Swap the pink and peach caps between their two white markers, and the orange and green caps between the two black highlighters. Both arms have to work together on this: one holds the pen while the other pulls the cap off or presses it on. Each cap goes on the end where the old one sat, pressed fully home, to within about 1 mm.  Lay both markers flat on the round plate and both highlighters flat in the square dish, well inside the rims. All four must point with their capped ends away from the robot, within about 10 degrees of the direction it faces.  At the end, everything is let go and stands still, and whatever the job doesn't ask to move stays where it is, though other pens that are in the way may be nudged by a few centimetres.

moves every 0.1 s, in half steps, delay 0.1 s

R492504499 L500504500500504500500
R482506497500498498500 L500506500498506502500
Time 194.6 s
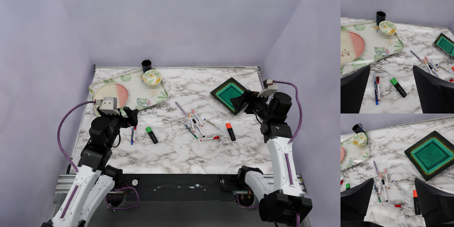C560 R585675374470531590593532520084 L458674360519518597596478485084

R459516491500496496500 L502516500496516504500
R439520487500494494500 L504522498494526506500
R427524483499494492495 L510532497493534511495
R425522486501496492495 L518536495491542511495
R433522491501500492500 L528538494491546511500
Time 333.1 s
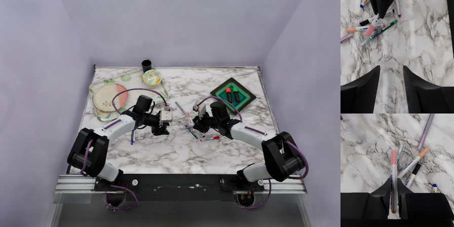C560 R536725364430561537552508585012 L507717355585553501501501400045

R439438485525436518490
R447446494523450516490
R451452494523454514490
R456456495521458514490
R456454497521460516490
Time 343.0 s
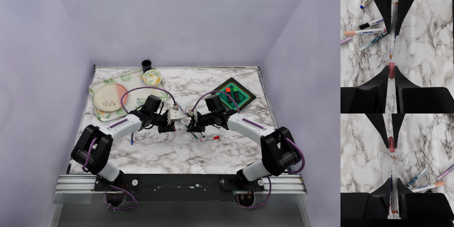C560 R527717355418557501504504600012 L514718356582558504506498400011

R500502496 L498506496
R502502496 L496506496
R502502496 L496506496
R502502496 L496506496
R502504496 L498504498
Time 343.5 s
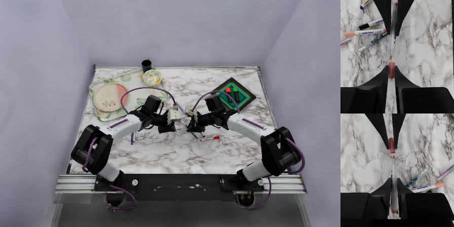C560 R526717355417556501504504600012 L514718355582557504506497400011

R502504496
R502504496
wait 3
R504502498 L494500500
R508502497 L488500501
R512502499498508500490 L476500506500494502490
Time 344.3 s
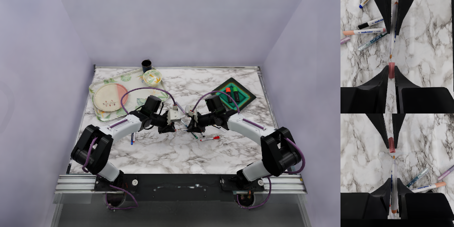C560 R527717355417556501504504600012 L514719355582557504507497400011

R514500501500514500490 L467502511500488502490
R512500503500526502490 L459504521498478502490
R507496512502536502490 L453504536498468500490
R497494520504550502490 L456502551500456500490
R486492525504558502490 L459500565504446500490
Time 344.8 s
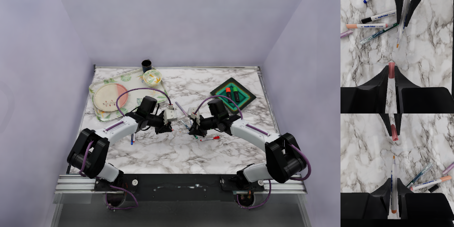C560 R529718351418556509514505599012 L508719357582557511516495401011

R480492530504564502490 L463498575506440502490
R481490538506568502490 L464496581506436502490
R483488541506572504490 L462494587508432501490
R487488543508576503490 L458494587508430501490
R489486543508578503490 L456492587508430501490
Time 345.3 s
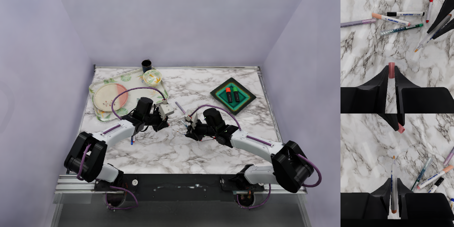C560 R525718350424557530539504592012 L504719365575557533543496410011

R491484545508578505490 L456490587510430499490
R493482545508580505490 L454490588510428499490
R495484544510580505490 L452492586510428501490
R495486544510580505490 L454494584508428501490
R493482545510580505490 L456498581508430501490
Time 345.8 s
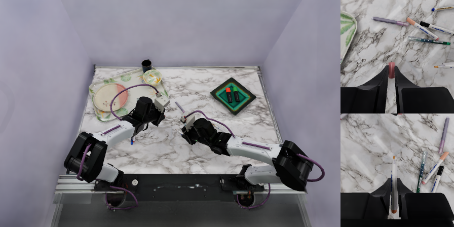C560 R522719349439558554567501575012 L497718377558556559572498431011

R490472549513582507490 L460502579508432503490
R487462547515582509490 L460500581510434503490
R493472543515578507490 L466504579512440501490
R503486536512576503490 L469514572512446501490
R511508533512568501490 L476538558512458501490
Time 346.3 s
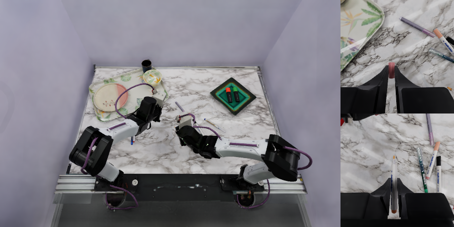C560 R517718351461556573588499547012 L491722385535558574590500457011

R512522529512560501490 L481556548512468501490
R514542527512546501490 L487562539512478499490
R512550527512536501490 L486568527510484501490
R506534526514526503490 L488548523510486501490
R504530524514522505490 L490528525512488499490
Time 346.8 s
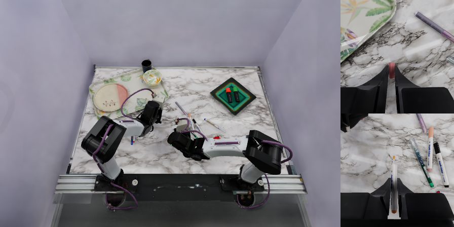C560 R518727351480557580596497527012 L489735388526558577595501468011

R506528522514518505490 L492514527514488499490
R508530521512516503490 L492514523512490499490
R507528519512514501490 L487520519508490501490
R507516519512514501490 L487516515506490504490
R507510519512514503490 L487512515506490504490
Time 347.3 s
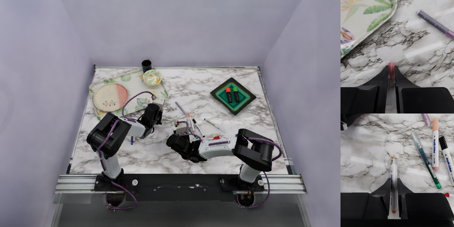C560 R518734352481556581597498524012 L489738390526555579595500468011

R507510519512514501490 L485510515506490504490
R511514519512514501490 L485512513504490504490
R511518517512514499490 L485516511502490506490
R513514517512514499490 L485516511502490506490
R511510519512514499490 L485514511502490506490
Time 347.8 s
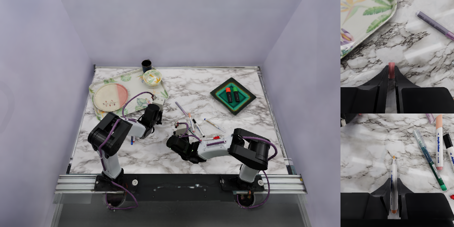C560 R517737352481555581597499524012 L490738390527554580595500468011

R513510517510512499490 L483512511502490506490
R515510515510512497490 L485510511504490506526
R517510515510512495490 L485510511504490506526
R517508515508512493490 L487508509502492504524
R517508513508512493490 L490504507502494504500
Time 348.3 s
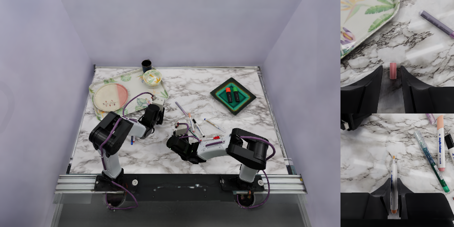C560 R516737353480554582597501523012 L489739391524554581596501470035

R517508513508512493490 L492504503
R517508513508512493490 L494504500
R517508511508510493490 L498504500
R515508507504508494490 L498504498
R510506503502504496490 L498504498
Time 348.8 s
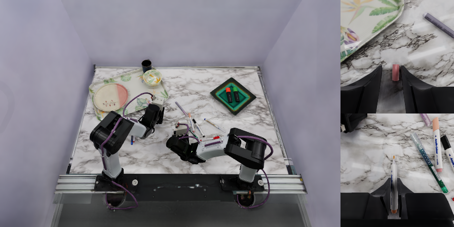C560 R518737354484550585598499519012 L488739392522553582596502473036

R508506499 L500504498
R506506500 L500504498
R506506500 L498504498
R506506498
R504506498 L500504498
R504506498
R504506498
R504504498
R504504498
R504504498 L500504498
R504504498
R504504498
R504504498498500496526
R504504498498500496526
R502502498498500498523 L500500498
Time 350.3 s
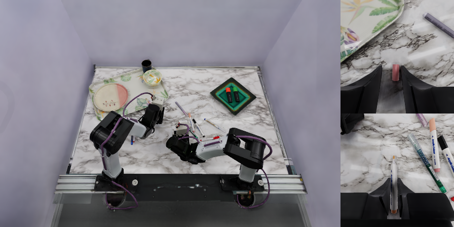C560 R519737355487549586599497517024 L488739392522553582596502473036

R492502495496496502500 L500496498
R490500495494494502500 L500488498
R490498495494496502500 L500480498
R490488495496496502500 L498466498
R488478495496496504500 L498450496
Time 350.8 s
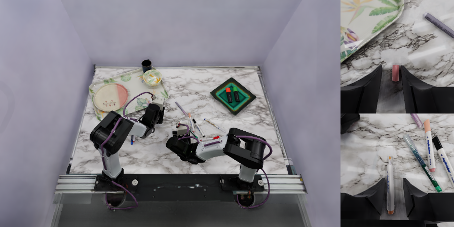C560 R520737355488549586599496516036 L488739392521555581596503473036

R488460497496496504500 L500428498
R488442497496496504500 L502404504506500496500
R488418497498496506500 L509384509510504493500
R480394503501498512500 L511374509513506491500
R482374521505498520500 L512386499511516491500
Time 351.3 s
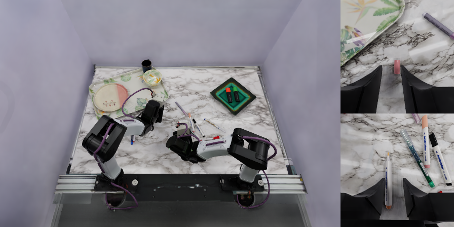C560 R523736353491555583598489518037 L487732390520558579596504473036

R485366537510500523500 L511404489510524493500
R506384556510500521500 L512426479508534493500
R523402572509500517500 L516438473507540491500
R517420567511498517500 L514446479509536491500
R517434569511494517500 L516456473509538491500
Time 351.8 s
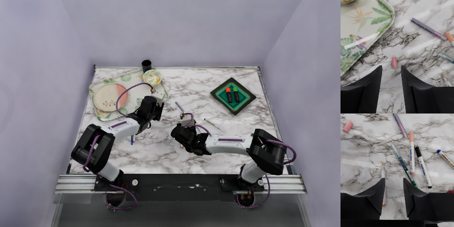C560 R528724358491557582598491517037 L488722387530558575592504460036

R517446569513492517500 L516466467509542491500
R519452571513492519500 L515470465507542491500
R520462575518494521505 L515466461509548491500
R511466573520492523505 L521462456511554489500
R494472561522490524500 L520462448511560489505
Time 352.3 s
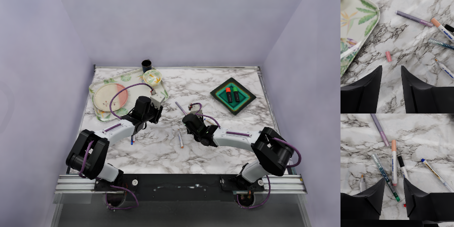C560 R538725368493561579598489517039 L489721381546559566581502442036

R482476551524492524500 L522464444511562489505
R469472540524492522500 L524464442511564489500
R464470533524494520500 L523466438509566489500
R466458533524496520500 L523468436509566489500
R468450532524498522500 L521468434509566489500
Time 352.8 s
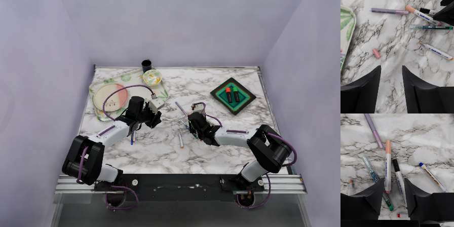C560 R541731371490561579598491520041 L491720372565559548559499420041

R472448532522500520500 L523462436509568489500
R474448530521500518500 L524456440511566487500
R474450528521500518500 L521450458513552485500
R474450528521500518500 L519456462513546485500
R476452528519500519500 L517464463509542487500
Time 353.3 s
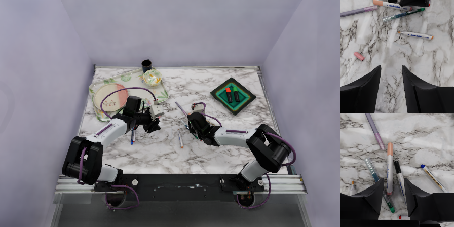C560 R540730372488559580598493520041 L493719362577559524531498405041

R482458523517500515500 L516464467509540487500
R485464519513500513500 L514466475507532487500
R487470513511500511500 L512470475505530488505
R491478509507500508500 L512472475505528488505
R494488502 L512470477505528486500
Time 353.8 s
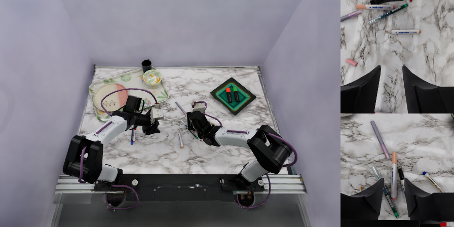C560 R537725375484553583598497520041 L494718357581558511514498401044

L512470479505526486500
L511472481505522486500
L511472487505516486500
L511470491505512486500
L512470495505508486500
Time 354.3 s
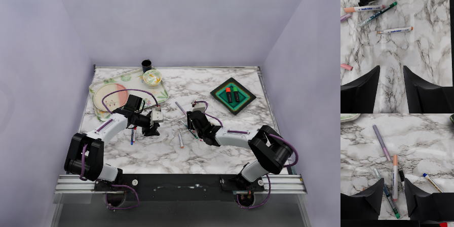C560 R537724375483552584598498520041 L494718354581558502504498400045

L512468499505508486500
L512468501505506484500
L512468501505506484500
L512472501503504486500
L510478501503504490500
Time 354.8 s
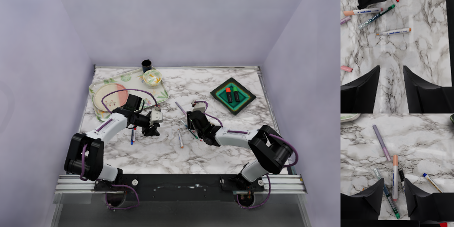C560 R537724375484552584598498520041 L495716353583556500502498400045

L508482501504504494500
L504488502504502496500
L500494502
hold
hold
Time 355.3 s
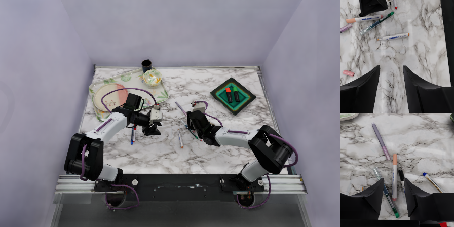C560 R537725375484552584598498520041 L496714353585553499500499400045

hold
hold
hold
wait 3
R498506500502500500495
R498516500502502500495
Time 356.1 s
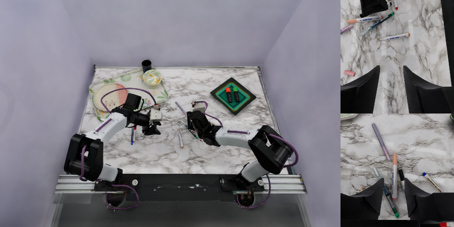C560 R537725375484552584598498520041 L496714354585552500500500400045

R498534498502502500485
R500550498502504500489
R504562494500504500492
R505562492
R504548494
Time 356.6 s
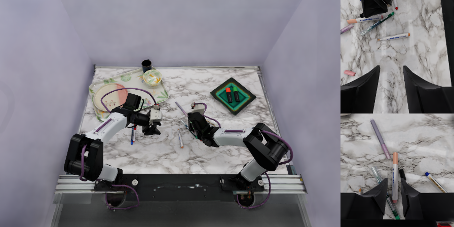C560 R537731375484553583598497520026 L496714354585552500500500400045

R500538498
R500536496
R502536494
R504532494
R504532494
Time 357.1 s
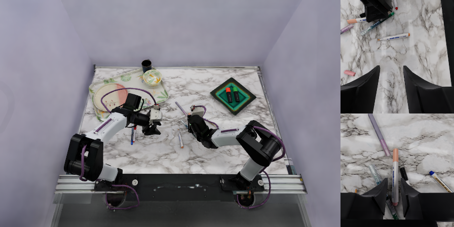C560 R537735375484552584598498520026 L496714354585552500500500400045

R506534494
R506532494
R507528491
R507522491
R507520491
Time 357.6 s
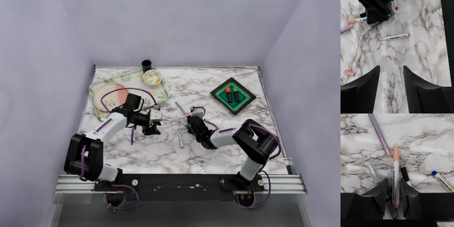C560 R536736375483552584598499520026 L496714354585552500500500400045

R507522491
R509522491
R507520491
R506510496
R506510496
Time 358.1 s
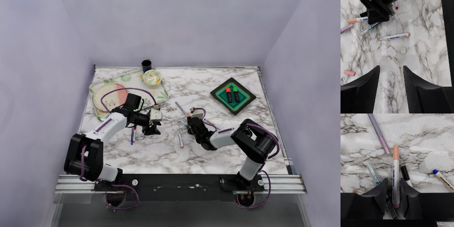C560 R537737375484550585598499519026 L496714354585553500500500400045

R506510496
R506510496
R506510496
R506510496
R506510496
R506510496
R506510496
R506510496
R506508496
R504504496
R504504496
R504504494
R504504496496500496474
R504504496496500496474
